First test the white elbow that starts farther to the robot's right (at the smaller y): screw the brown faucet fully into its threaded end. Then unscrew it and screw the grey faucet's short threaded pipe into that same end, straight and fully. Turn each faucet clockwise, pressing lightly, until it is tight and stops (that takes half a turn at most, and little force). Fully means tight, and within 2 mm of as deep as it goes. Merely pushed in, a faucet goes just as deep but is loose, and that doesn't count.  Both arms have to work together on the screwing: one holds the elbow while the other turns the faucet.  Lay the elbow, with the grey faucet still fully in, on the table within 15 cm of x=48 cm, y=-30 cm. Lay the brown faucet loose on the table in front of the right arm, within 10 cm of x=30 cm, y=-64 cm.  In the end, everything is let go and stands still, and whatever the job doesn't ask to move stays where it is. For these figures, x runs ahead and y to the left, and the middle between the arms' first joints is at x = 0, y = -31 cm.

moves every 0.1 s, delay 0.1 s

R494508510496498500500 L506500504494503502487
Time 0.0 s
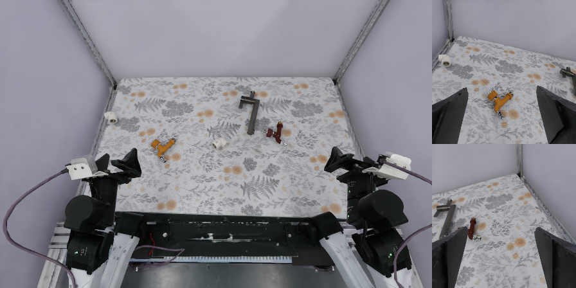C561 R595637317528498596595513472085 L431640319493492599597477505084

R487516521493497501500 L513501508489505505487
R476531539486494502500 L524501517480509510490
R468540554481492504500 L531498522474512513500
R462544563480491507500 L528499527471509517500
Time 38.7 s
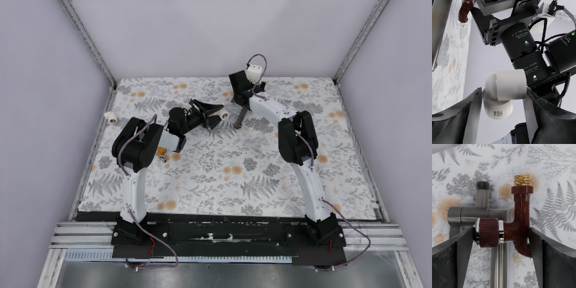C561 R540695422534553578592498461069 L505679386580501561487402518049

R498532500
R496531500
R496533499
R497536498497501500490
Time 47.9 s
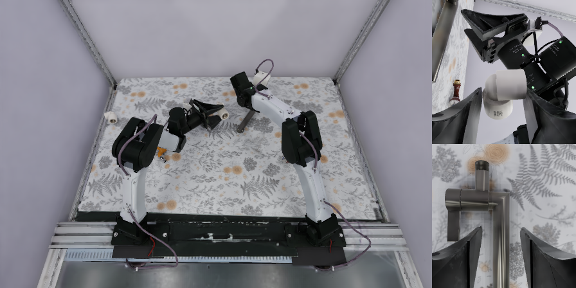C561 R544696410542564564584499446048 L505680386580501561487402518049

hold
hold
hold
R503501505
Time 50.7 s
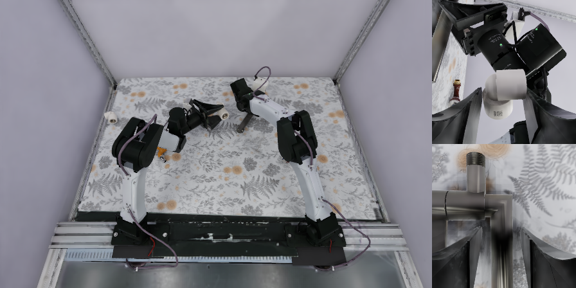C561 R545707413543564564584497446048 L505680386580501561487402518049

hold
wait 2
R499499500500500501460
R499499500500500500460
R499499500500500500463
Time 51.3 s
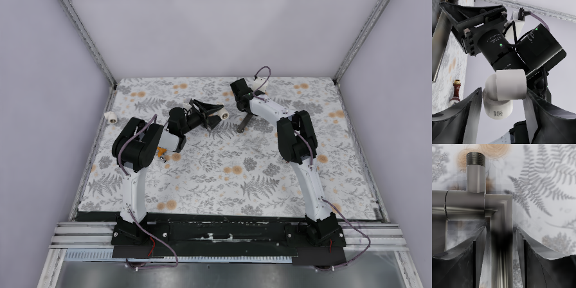C561 R545707413543564563584497446026 L505680386580501561487402518049

R498499500500500501475
R499500500500500501475
R499499500500500501475
R499491500
R499482500
R501464499
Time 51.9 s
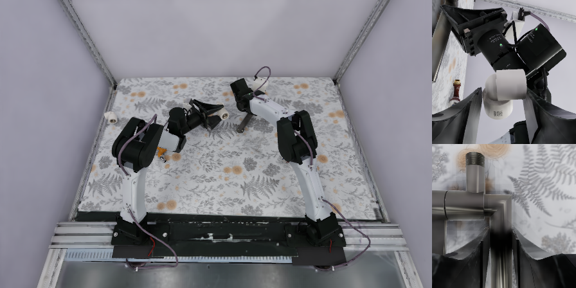C561 R546707413543564563584497446027 L505680386580501561487402518049

R502448499
R505428498502499502490
R508413496504498503490
R508424496505499504490
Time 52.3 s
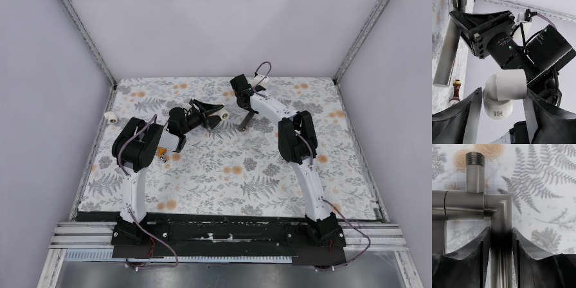C561 R547701411545567560584491446027 L505680386580501561487402518049

R509422481504493506490
R505431486506493507490
R503431472504487509490
R499438469504484510490
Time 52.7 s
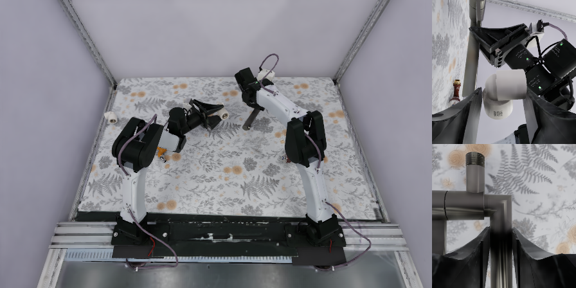C561 R550688403539570559587491452027 L505680386580501561487402518049

R497450460502480511490
R495456469503482511490
R491459473505480512490
R489462473506479512490
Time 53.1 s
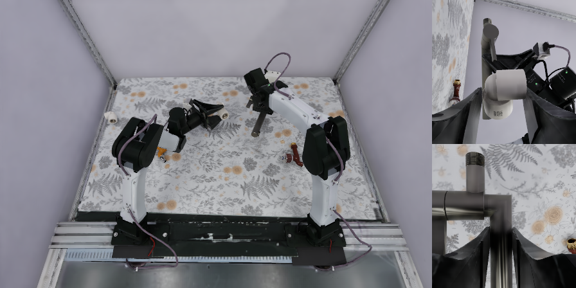C561 R551682391528576559593493465027 L505680386580501561487402518049

R490468477506481511490
R488466473506480511490
R485463474507479512490
R486467478507481512490
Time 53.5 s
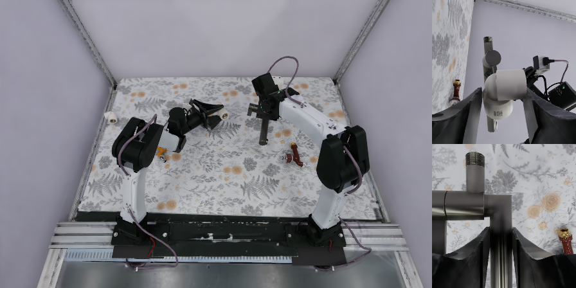C561 R550681380514579559598497481027 L505680386580501561487402518049

R485467473507480512490
R483468471507478512490
R484473474507481511490
R481472470506479511490
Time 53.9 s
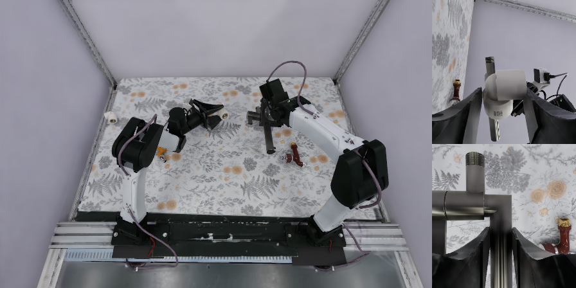C561 R549678368498581558600503499027 L505680386580501561487402518049

R477472469506478512490
R478476471506480511490
R474477467505479512490
R469478464504477512490
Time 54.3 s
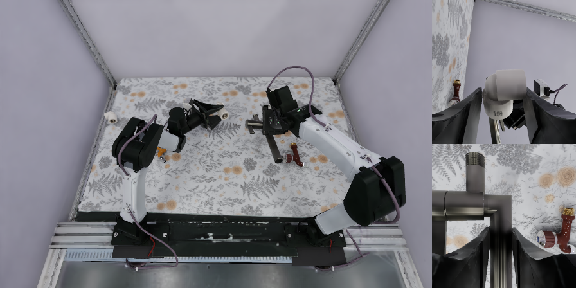C561 R547676359486581557599508513027 L505680386580501561487402518049

R469480468503479511490
R464483470502478511490
R460485473502478511490
R459490488502483510490
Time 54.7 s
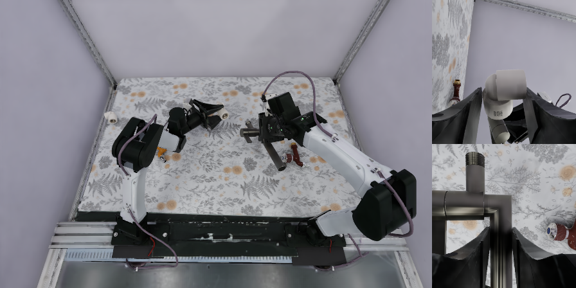C561 R541674352474581553595513527027 L505680386580501561487402518049

R462491500502487509490
R467490513503492509490
R471489521504494508490
R472482524507495509490
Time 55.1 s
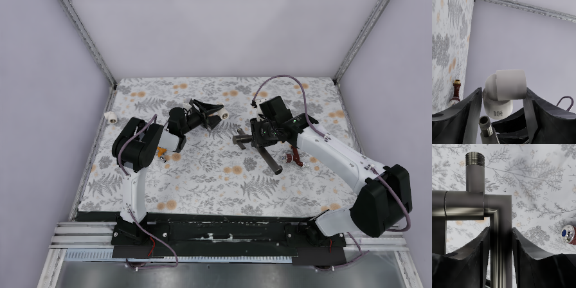C561 R536679350471584545593514533027 L505680386580501561487402518049

R472475523509495510490
R474473521509495511490
R475474518509495510490
R476477517508495510490
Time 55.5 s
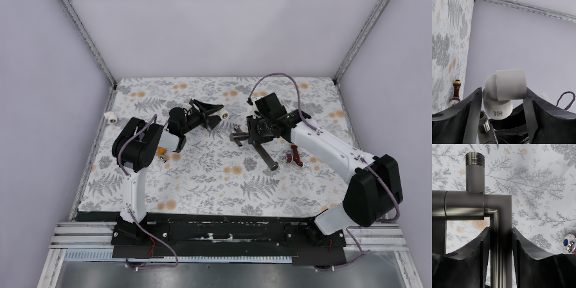C561 R534680354470584546593515533027 L505680386580501561487402518049

R477477517508495509490
R477477518508495509490
R477476517508496509490
R478475515508496510490
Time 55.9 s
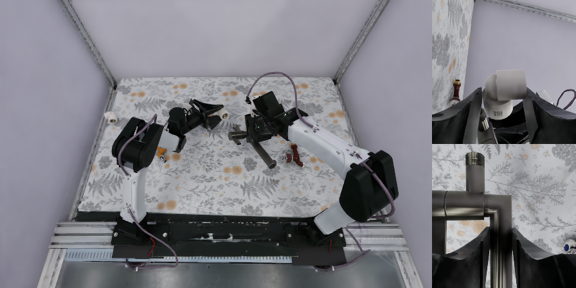C561 R532680356470584546593515533027 L505680386580501561487402518049

R480475512508496510490
R481474511508496509490
R481474510508496509490
R481474510508496509490
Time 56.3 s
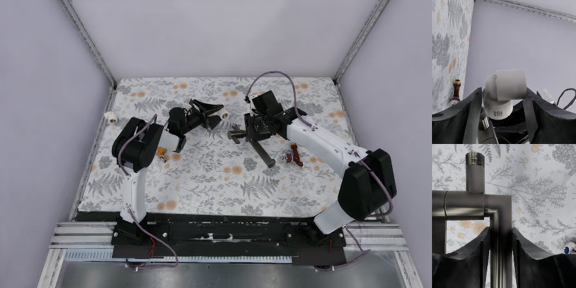C561 R532680356470583547593515534027 L505680386580501561487402518049

R482477509507496509490
R486482506505497507490
R492489502503498504490
R497494500
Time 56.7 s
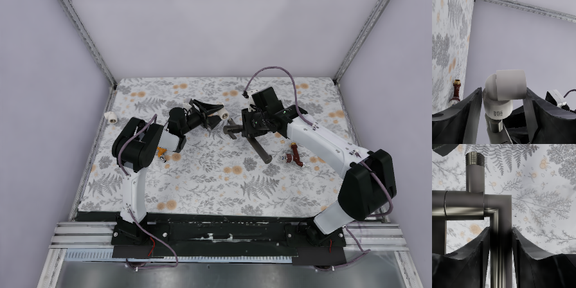C561 R527675359463578550591520537027 L505680386580501561487402518049

R500496499
R502497499
R502497499
R502497499
R502497499
R502498499
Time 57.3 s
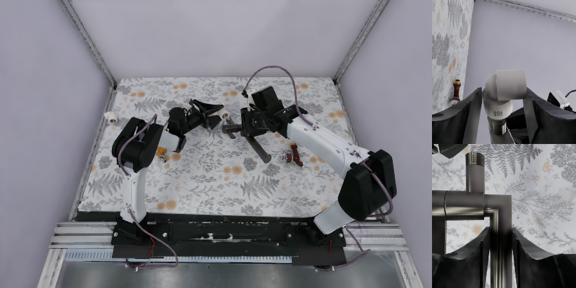C561 R527675359462578550590520538027 L505680386580501561487402518049

R502500499
R502501499
R502502500
R502503499
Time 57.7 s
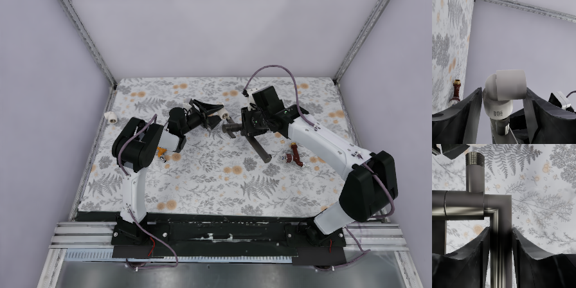C561 R527674359461577551590520538027 L505680386580501561487402518049

R502502499
R499503502500500498490
R497503504500500496490
R495503506500499495490
R495503507500499495490
R495509508499499494490
R497515507497500492490
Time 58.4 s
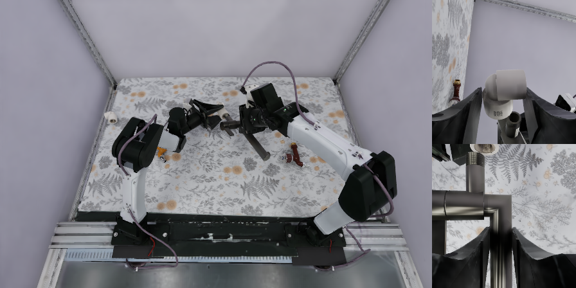C561 R525670361461575553590519540027 L505680386580501561487402518049

R498518505497500492490
R499516504497500493490
R501514502497500495490
R502513502498501496490
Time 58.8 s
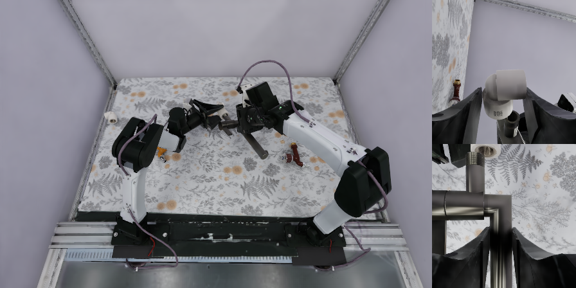C561 R524671361463577552590516540027 L505680386580501561487402518049

R502513503498501496490
R502514502498501496490
R501513502498500496490
R500509501498500498490
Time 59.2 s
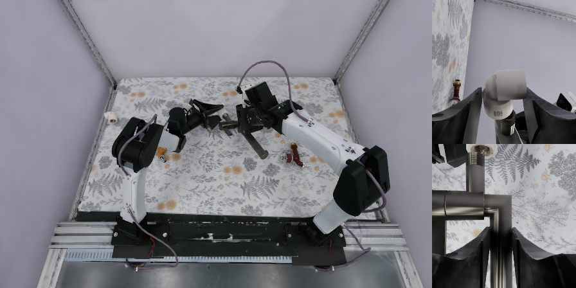C561 R524674362466579551591514539027 L505680386580501561487402518049

R500503500
hold
R500497500
R500497500
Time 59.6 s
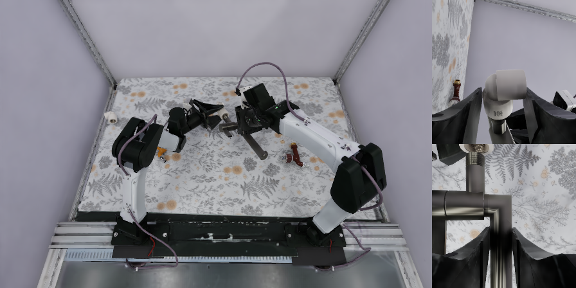C561 R524675362466580550591513539027 L505680386580501561487402518049

R500498500
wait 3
R501499502501500500490
R501500504
R500501506
R499501509
R497502511
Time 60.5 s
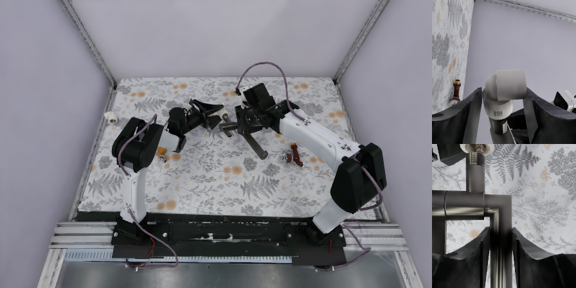C561 R524674362466579551591513540027 L505680386580501561487402518049

R497504513
R498505510
R499506510
R498505511
